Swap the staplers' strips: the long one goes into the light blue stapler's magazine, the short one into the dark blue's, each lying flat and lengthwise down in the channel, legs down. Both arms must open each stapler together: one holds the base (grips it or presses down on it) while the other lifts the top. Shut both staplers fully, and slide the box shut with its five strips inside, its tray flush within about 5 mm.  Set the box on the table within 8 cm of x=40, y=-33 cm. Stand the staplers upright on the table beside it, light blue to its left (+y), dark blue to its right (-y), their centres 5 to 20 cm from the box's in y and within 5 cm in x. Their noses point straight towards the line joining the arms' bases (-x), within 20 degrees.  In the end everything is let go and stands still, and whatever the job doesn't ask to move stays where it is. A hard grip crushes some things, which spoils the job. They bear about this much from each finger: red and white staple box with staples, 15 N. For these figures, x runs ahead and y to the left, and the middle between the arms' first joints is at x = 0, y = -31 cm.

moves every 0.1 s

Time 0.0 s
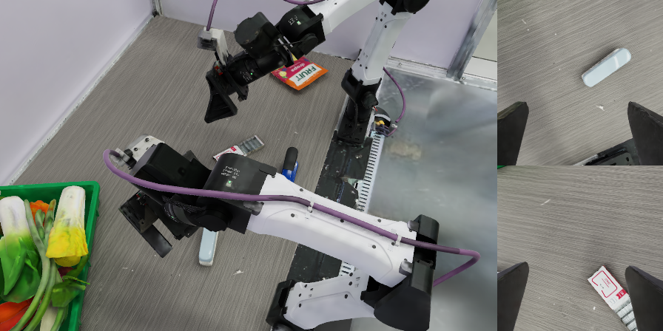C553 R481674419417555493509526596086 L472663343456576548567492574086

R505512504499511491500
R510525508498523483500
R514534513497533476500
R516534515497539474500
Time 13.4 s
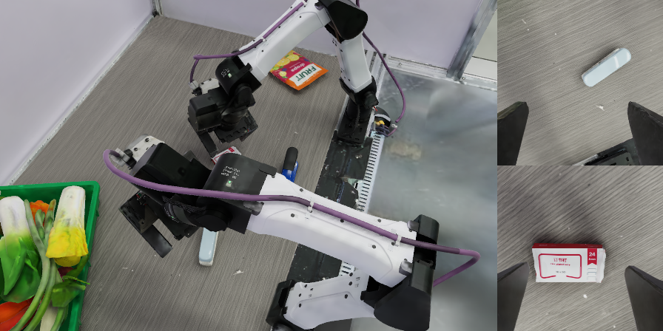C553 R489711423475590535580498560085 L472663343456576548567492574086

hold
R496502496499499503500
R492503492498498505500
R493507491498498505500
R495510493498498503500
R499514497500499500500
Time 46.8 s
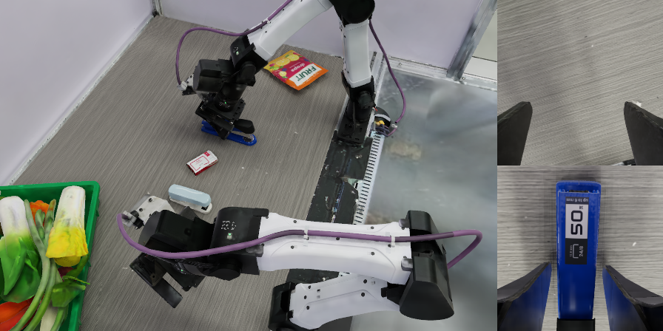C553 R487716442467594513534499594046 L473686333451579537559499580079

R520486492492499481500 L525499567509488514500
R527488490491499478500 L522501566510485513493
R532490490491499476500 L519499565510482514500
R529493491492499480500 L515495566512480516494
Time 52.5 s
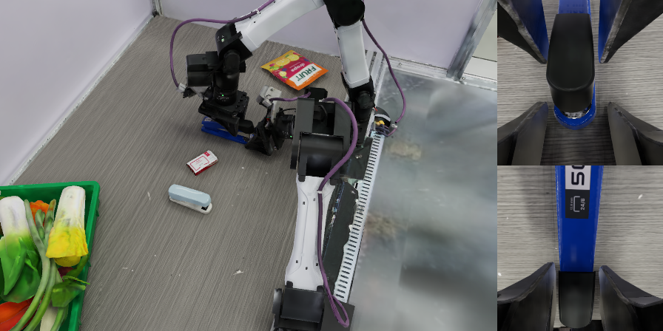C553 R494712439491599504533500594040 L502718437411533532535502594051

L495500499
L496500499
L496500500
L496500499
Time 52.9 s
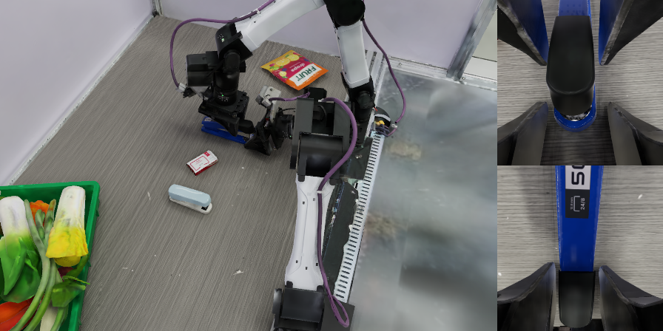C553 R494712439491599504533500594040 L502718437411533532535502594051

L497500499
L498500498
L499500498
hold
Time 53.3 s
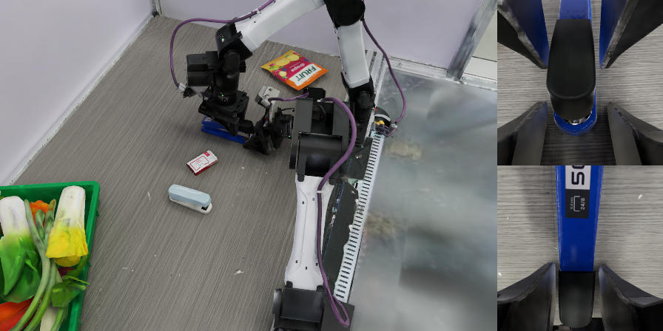C553 R494712439491599504533500594040 L501718437411532532534502594051

hold
R501500500500500499495 L500500498500499501495
R500500500500500499495 L500500499500500501495
R501500500500500499492 L500500499500500500492
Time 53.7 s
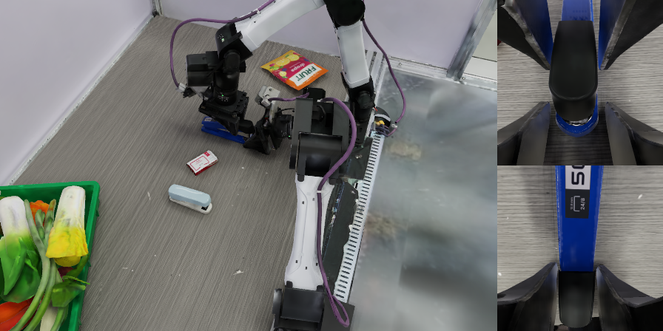C553 R494712439491599504533500594035 L501718437410531531534502594046

R500500500500500499492 L501501499500500500492
R500500500500500499492 L501500500500500500492
R500500500500500500492 L501500500500500500492
R499500500500500500492 L501500500500500500492
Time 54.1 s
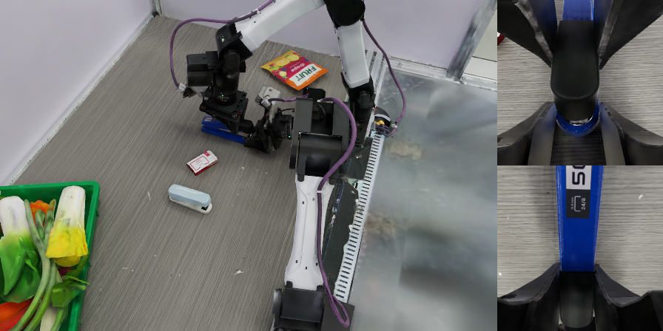C553 R494712439490599503533500594026 L501718437410531531534502594037

R499500500500500500492 L501500500500500500492
R499500500500500500495 L501500500500500500495
R499500500500500500495 L500500500500500500495
R499500500500500500506 L500502499500500500506
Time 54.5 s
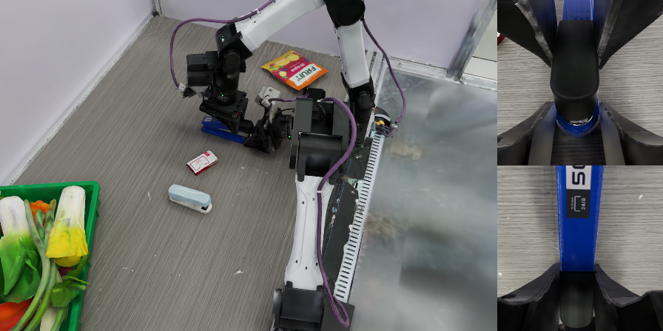C553 R494712439490599503533500594026 L501718437410531531534502594037

L500503500
R498495500 L500503500
R497490501500500501500 L500503500
R493480502501500502500 L500503500
R490471503501499503500 L501504500
R484464505502499504500 L501505500
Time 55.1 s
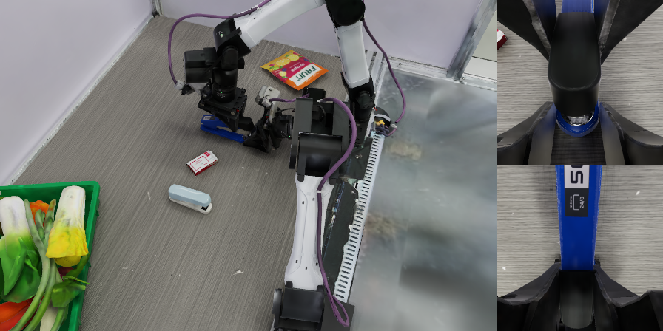C553 R494708439491600504533500594026 L500717437410529531532501595037

R479461508502499505500 L502506499
R471462511502499507500 L502506499497502498500
R467466514502500507500 L502505500497502498500
R464475516503500506500 L502504500498502498500
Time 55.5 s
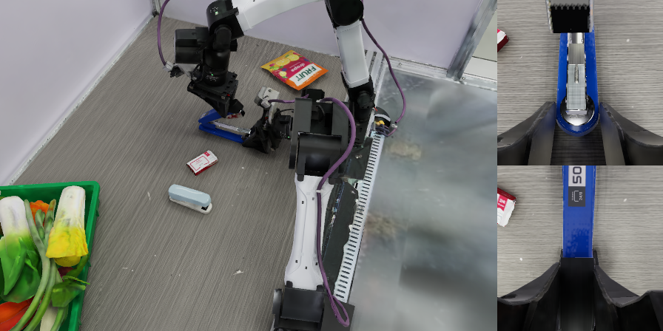C553 R486696441485599504533501595026 L500718436409529530532501595037

R463482516503500505500 L502504500498502498500
R462490516503500504500 L502504500498502498500
R460493517503500505500 L502504500498501498500
R457497517503500506500 L502503500
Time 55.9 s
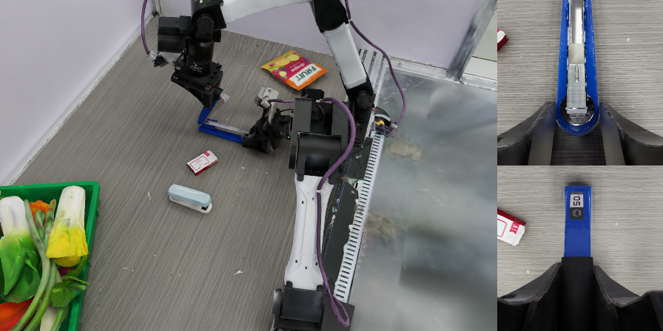C553 R477693444484598506533500595026 L500718436409530530532501595037

R458500517503500506500 L502503500
R465501514502500506500 L502502500
R468502513502500507500 L502502500
R470504512502501507500 L502502500
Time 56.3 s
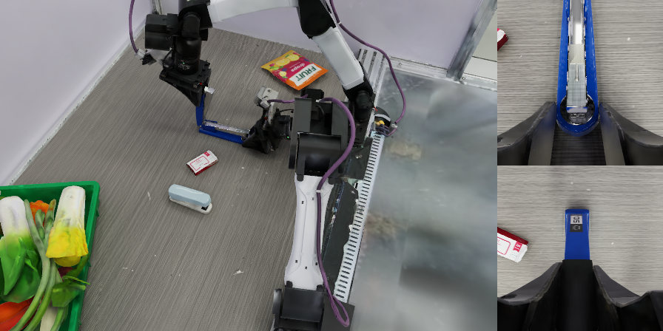C553 R470693446483598506531499595026 L500718436410530530532501595037

R470506512502501507500 L502502500
R471506512502502507500 L502501500
R473507511502502507500
R474509511501503507500 L502501500
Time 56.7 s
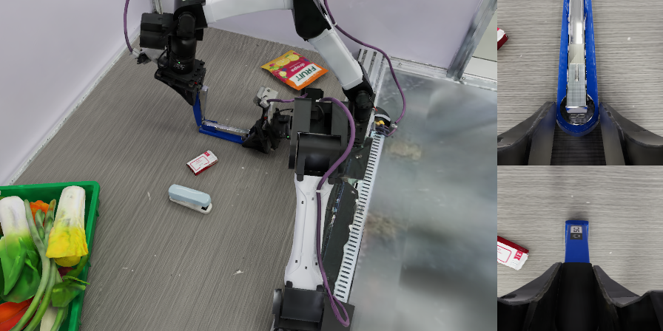C553 R467694448481598507530499595026 L500718436410531530532501595037

R473510511501503507500
R473511511501503507500
R472512512502503507500
R475511510502503507500
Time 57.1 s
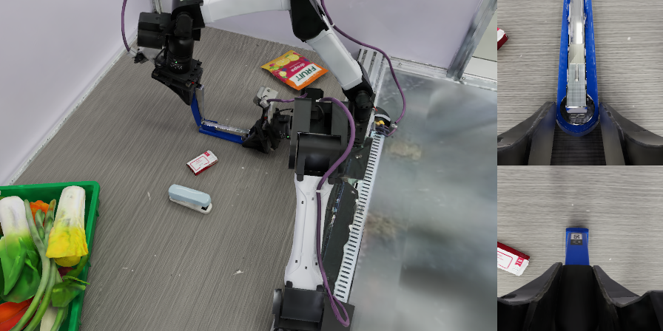C553 R465694448480598507530500596026 L500718436410531530532502595037

R478511509502503506500
R480510509502503505500
R481510508502503505500
R481510508502503505500
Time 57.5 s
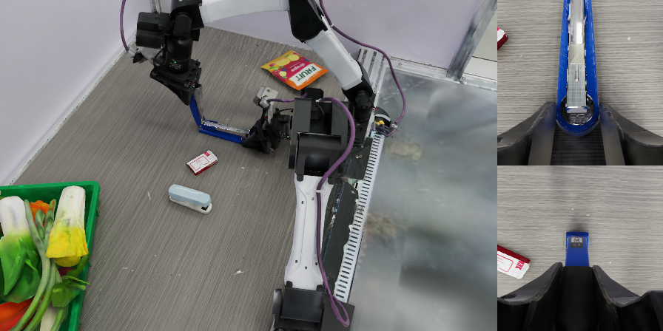C553 R464695449479598507530500595026 L500718436410531530532502595037

R482510508501503505500
R483509508501503505500
R488507506501502503500
R496504503
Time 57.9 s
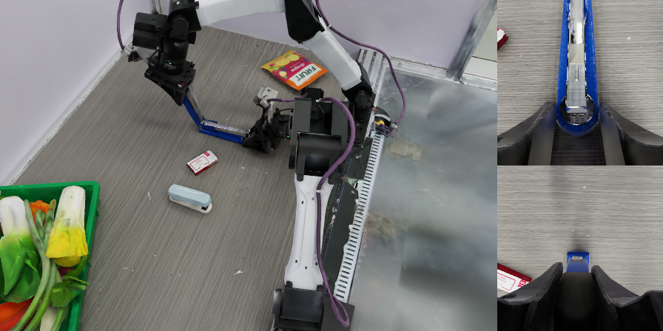C553 R459697450474596508531501595026 L500718436410531530532502595037

R502501501
R505499499
R505499499
R505499499
R505499500
R505499499
R505499499
R505499499
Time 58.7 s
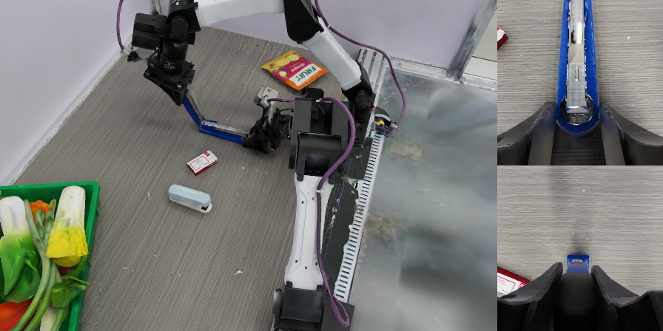C553 R458697451474596508532500595026 L500718436410531530532502595037

R504499499
R504499499
R503499499
R502499499
R502499499
R502499499
R501499499
hold
R501499499500500500490 L499501499500500500527
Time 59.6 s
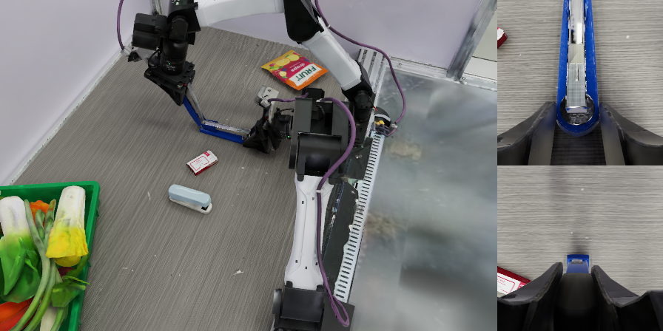C553 R459697451475596509533500595026 L500718436410531530532502595039

L499501499500500500527
L499501500501500500521
L497502501
R498499498 L497502501
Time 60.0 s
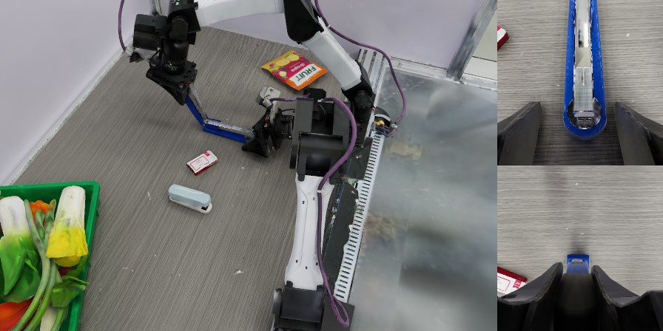C553 R460698452477597510533498594026 L501718436410530530533504594063

R497499498 L497502501
R497499498 L497502501
R497499497 L504494499500510497500
R497499497 L511487497499519495500
R497499498 L518473495497524490500
R497499498 L523458497493525487500
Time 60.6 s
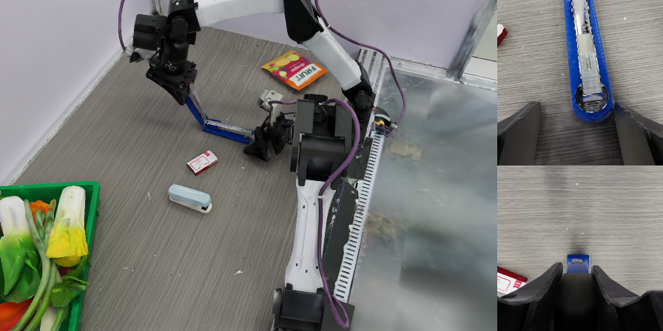C553 R460698451477597510533498594026 L505718433417538541547506588063

R497499498499499501535 L520446498493521484500
R497499498499499501535 L514434496495516482500
R504485497499499501528 L487437479496504479500
R512472496 L463445466496495476500
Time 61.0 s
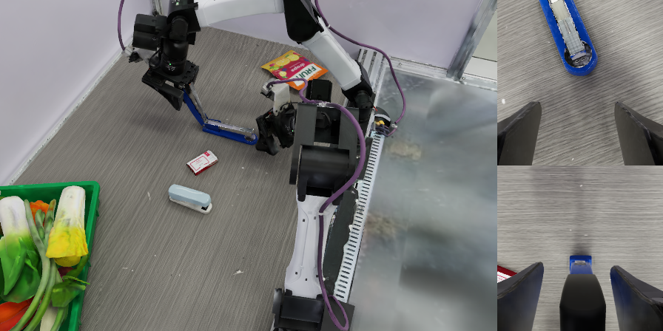C553 R460697451476597509533500594060 L512711428436561547565509575063

R526463492 L441456454494487474495
R538454488 L431465447493482473495
R554455481 L434468446493481472493
R565463477 L441467448494482472500
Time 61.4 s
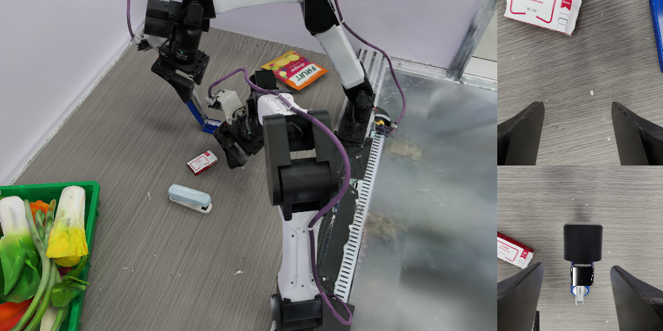C553 R469686447473596507531501595060 L493709410452585524555507583057

R565478468503501504500 L441465447494483472495
R558489462505501509500 L438465444493484473500
R541501447508500522500 L445474450495488480500
R523506437510500533500 L453489457496492486500
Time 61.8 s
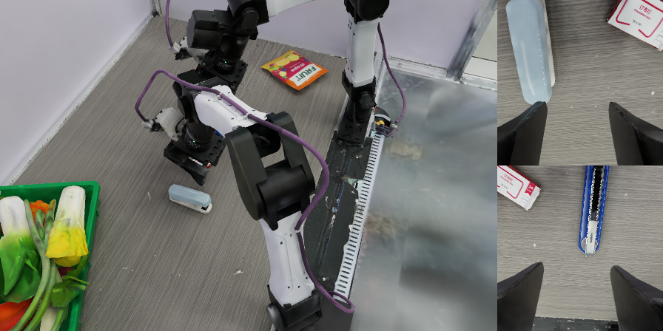C553 R489683436469595508527500596060 L477702395474596510541502591053

R509509430511501542500 L469507469497497493500
R499507429511503548500 L476513480
R494504429510506552500 L479505492503499504500
R494501430509507554500 L479498498504498507500
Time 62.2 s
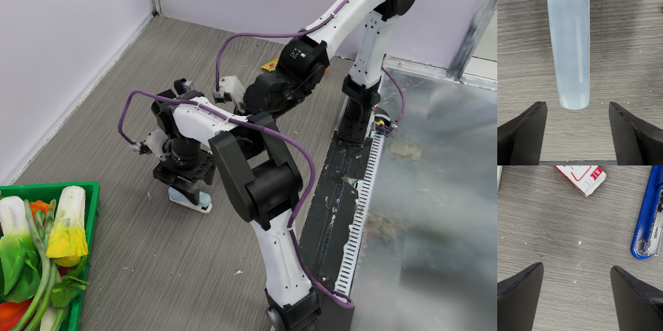C553 R501691407433574512513496599060 L475708385488599501542504591053

R487503435506509549500 L477492504506497509500
R480512441505510543500 L475490506507496510500
R468526454503511531500 L475490506507496510500
R461533464502511521500 L475490506506495510500
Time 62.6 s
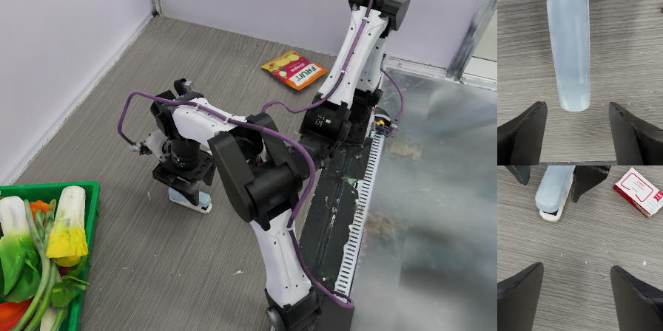C553 R499701387413547514513494599060 L474708385487599503542503591053

R462526472499509515500 L478491505506496509500
R464516473498507512500 L483491504505497508500
R470506480498506510500 L489491504503498506500
R475503486500506508500 L494491502502499505500
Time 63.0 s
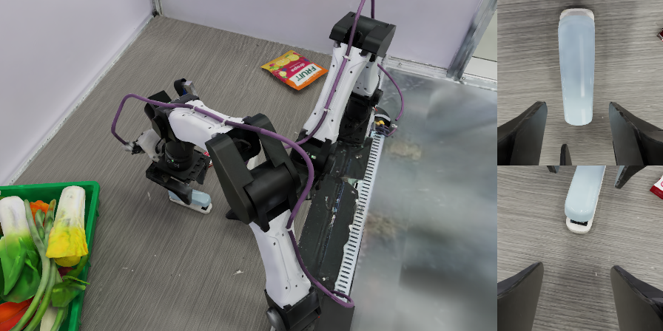C553 R493709379411542515516498599060 L470708386483598505540502592053

R482502494502505506500 L497491501502499503500
R487500500503505505500 L498493501
R490499504504504504500 L500497500
R491498505504505504500
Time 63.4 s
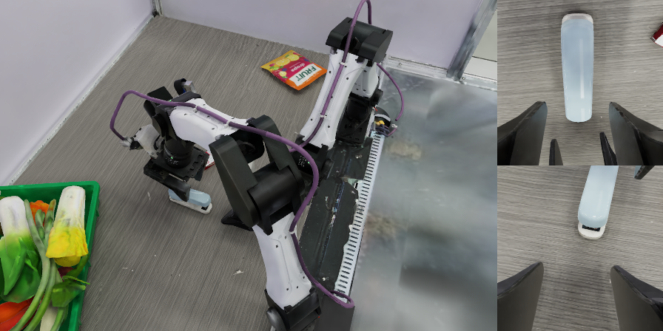C553 R490710376410541515517501599060 L469705386479598508539501592053

R491499506504505503500 L502503499
R492499506504505503500 L502503499
R493500506504504503500 L501503499
R497501506504503502500 L501502499
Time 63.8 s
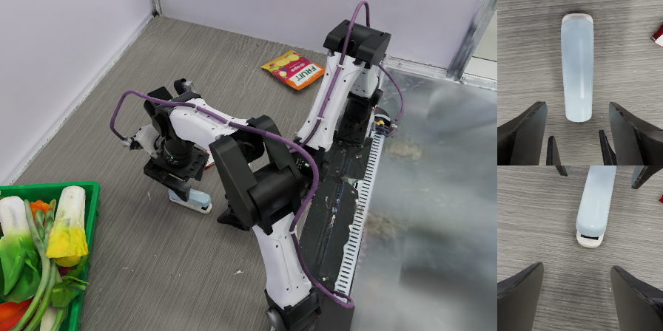C553 R488710377409538519520500598060 L469705386479598508539501592053

R499501504503501501500 L501502499
L501502499
L501502499
L501502499
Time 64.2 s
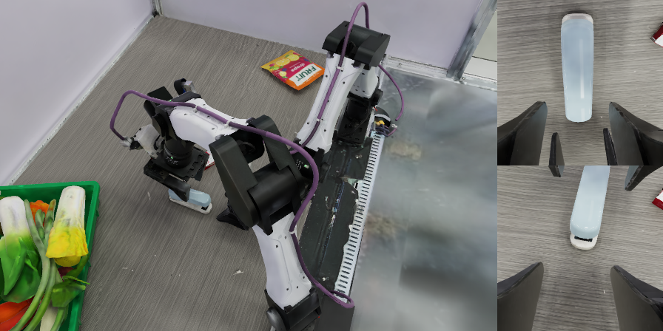C553 R488710378409537520521497598060 L469705386479598508539501592053

R500499498 L501502499
R500499498 L501502499
L501502500
L502502500
L502502500
L502502500
L502502500
L502502500
L501502500
L501502500
L501502500
L501502500
hold
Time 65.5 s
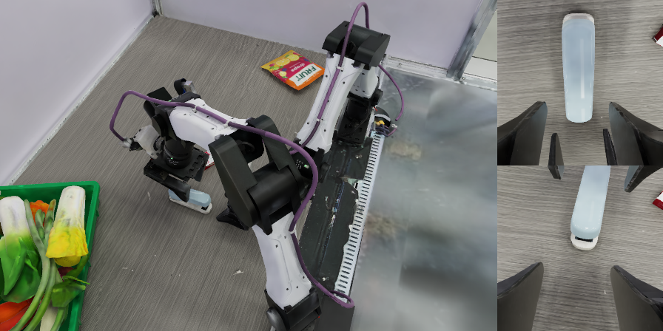C553 R488710378409537520521497598060 L469706386480598507539501592053

hold
hold
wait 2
R492505502500505501494 L502507499498500496495
R486509505500509502494 L504513498497499492495
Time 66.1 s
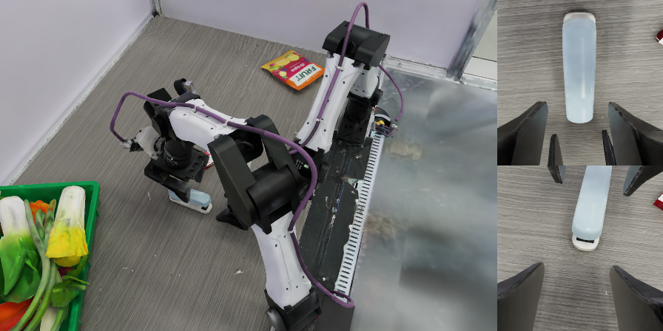C553 R487709377409536520521499598056 L469707386481598506539502592050

R484511507501511502495 L505514499496499491500
R486517516504512502495 L503512500498499492495
R490517520506511502500 L500506502500499494495
R491514518505511502500 L499503503501499496500
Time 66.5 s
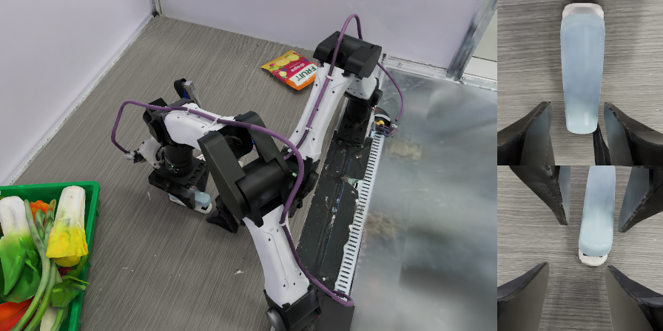C553 R482712377410535527529500596050 L471713384490599500539504592044

R492511516505509502500 L498502504501499497500
R492509515504508502492 L498503504
R494509516504506501492 L498503504
R493509515504505501494 L497503504
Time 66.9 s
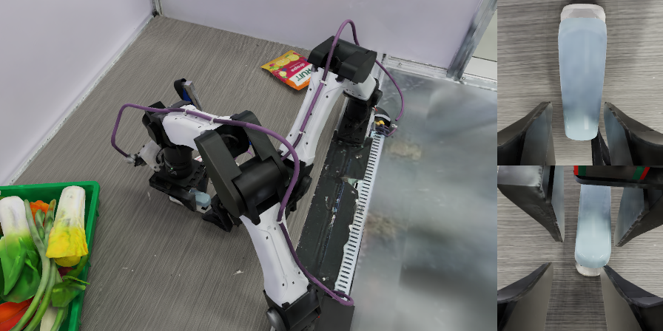C553 R480713378411534530533501595043 L472715384492600499538504592044

R493509514504504501500 L496504504
R494508511504504501500 L496505504
R496507509504503501500 L496504504
R498506508504502501500 L497503504
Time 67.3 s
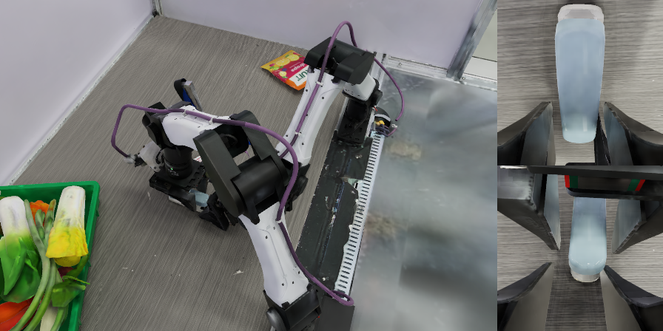C553 R478714380412534532534501594042 L472716384492600499538504592044

R499505508504502501500 L497502503
R500505508504502501500 L497502503
R500506509505502500500 L497502502
R501506509504502500500 L498502502
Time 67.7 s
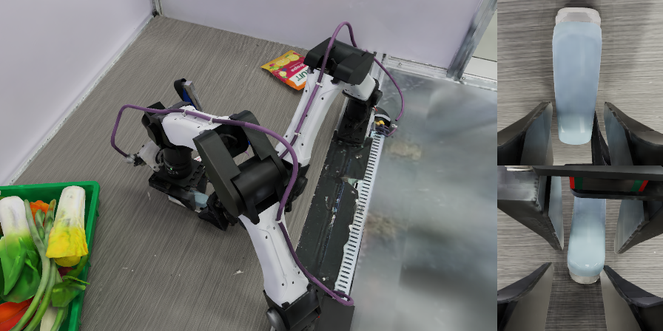C553 R478714380411533533535501594042 L471716385492600501538503592044

R501506508504502500500 L499501501
R502504506503501500500
R502503504
R502502502
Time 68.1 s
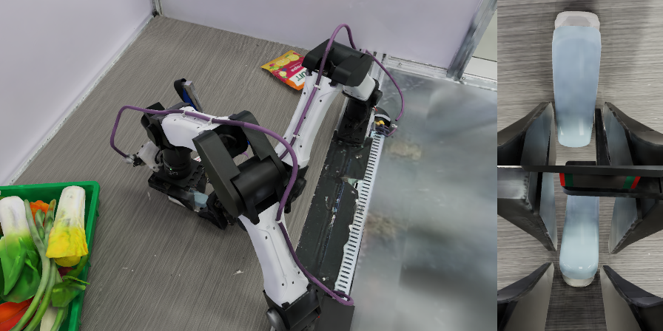C553 R477715381412532535536498593042 L471716385492600501538502592044

R502502501
R502502501
R502502500
hold
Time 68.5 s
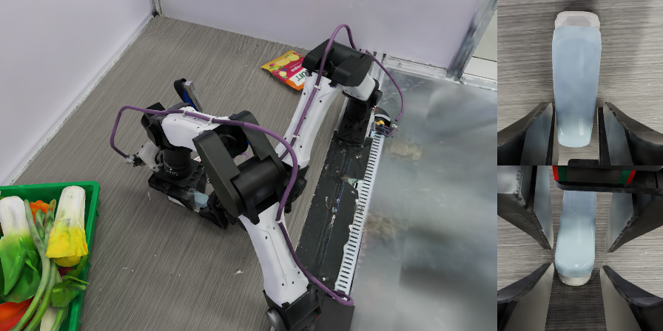C553 R478716382412532535536497593042 L471716385492600501538502593044

hold
hold
R500500499499500500495 L500500499500500500495
R500500499499500500495 L500500499500500500495
R500500499499500500495 L500500500500500500495
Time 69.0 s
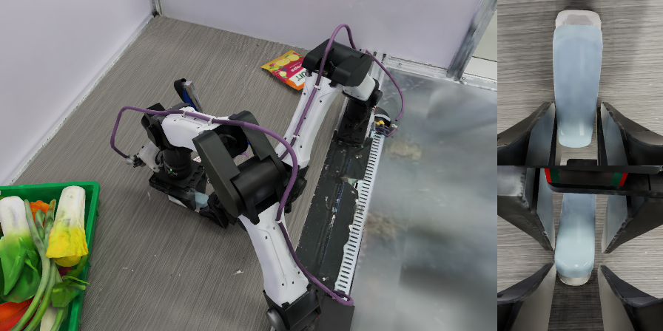C553 R478716382412532535536497593037 L471716385492600501538502593039

R500500499499500500495 L499499500500500500495
R500500499500500500495 L499499501500500500495
R500500499500500500495 L499499501500500500495
R500500499500500500495 L499499501500500500495
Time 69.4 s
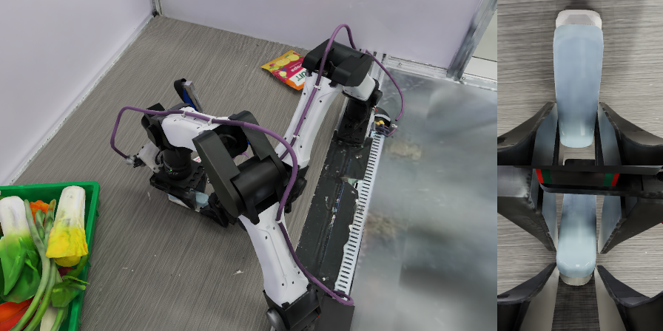C553 R478716382412532535536497593031 L471716385492600501538502593033

R500500499500500500495 L499499501500500500495
R500500499500500500495 L499499501500500500495
R500500499500500500495 L499499500500500500495
R500500500500500500495 L499499500500500500495
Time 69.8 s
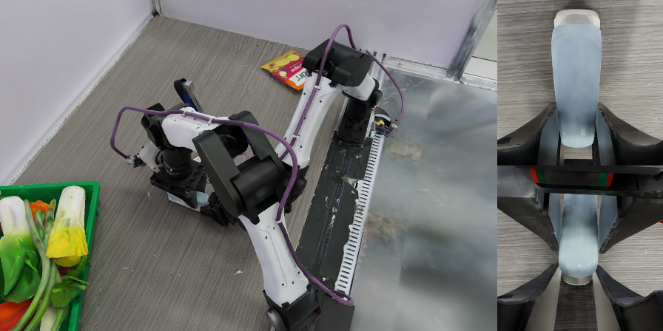C553 R478716382412532535536497593029 L471716385493600501538502593029

R500500500500500500495 L499499500500500500495
R499499500500500500507 L499499500500500500495
R500501500 L499499500500500500507
R500503499
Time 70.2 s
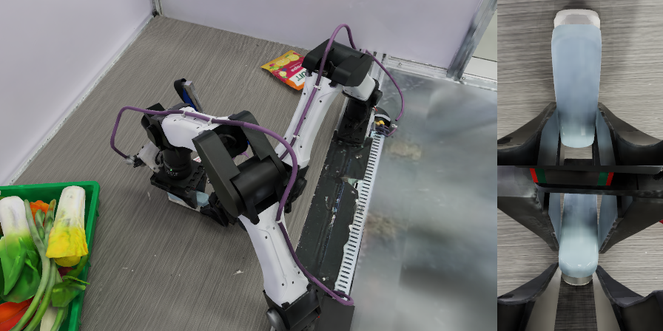C553 R478716382412532535536497593029 L471716385493600501538502593029

R500503499 L498494500
R500503500 L497489501
R499503500 L494481502
R500503499 L490474504
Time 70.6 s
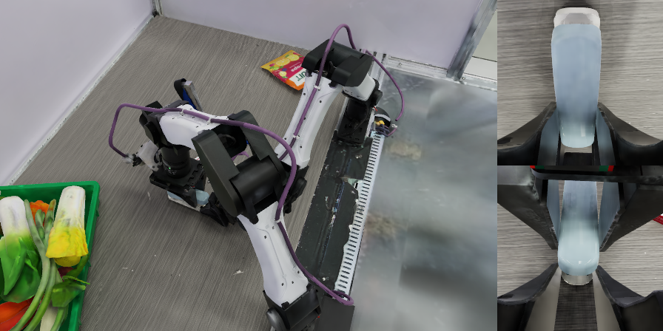C553 R478716382412531536537497593029 L471714385495600500538502593029

R500503499 L483469507
R500504498 L476466510502500503500
R500504498 L468469513503501506500
R500503497 L464473515504501508500
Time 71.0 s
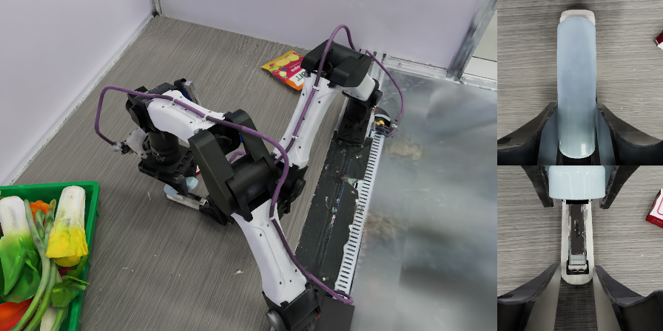C553 R477716383412530537538497593029 L466705388495600501537501593029

R501503496 L461482516504501510500
R501503496 L462489516504501511500
R501502496 L471495512503502510500
R501502497 L476500510502502509500
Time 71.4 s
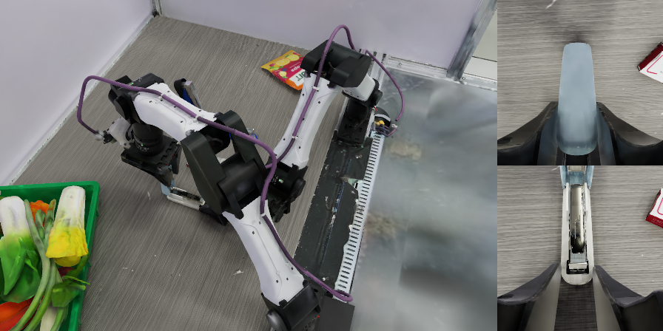C553 R477716383412530537538497593029 L457702391490599504536500593029

R501502497 L477503510502502509500
R501502497 L474505511503502510500
R501502497 L474506511503502510500
R501501497 L476508510503502510500
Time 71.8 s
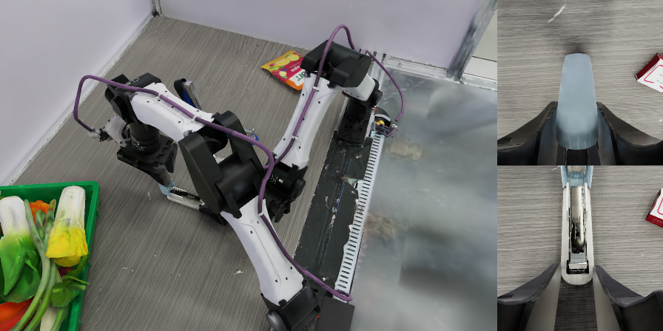C553 R477716383412530537538497593029 L454702392487599505536500593029

R501501498 L477510510502502510500
R500501498 L477511510502502510500
R501501498 L477512510502503510500
R501501498 L479513510502503509500
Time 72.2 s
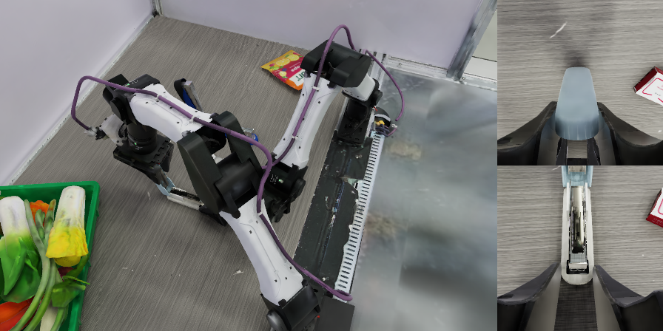C553 R477716383412531537538497593029 L451703393483598506535500594029

R501501498 L482512508502503508500
R501501498 L485511507501502506500
R501501499 L489509506501502505500
R501501498 L490509505501502505500
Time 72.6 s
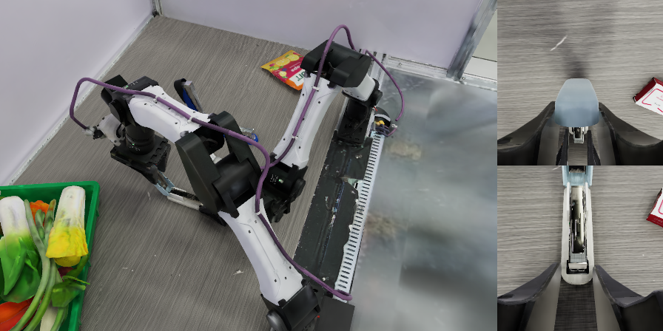C553 R477716383412531537538497593029 L449704394481598507536500593029

L492508505500502504500
L492508504500502504500
L493507504500502504500
L496504502
